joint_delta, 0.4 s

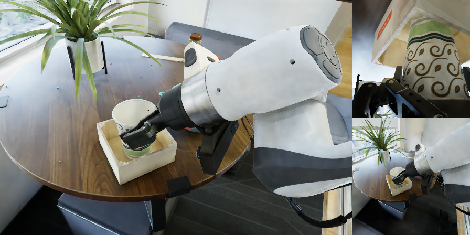R joints -88 -22 110 -131 -3 182 32, 633 255 86, 70 4 -71, -4 100 1, 82. Camera 422 517 419, 32 -67 -67, -85 -51 11

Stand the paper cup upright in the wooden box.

R490481509497499518513499
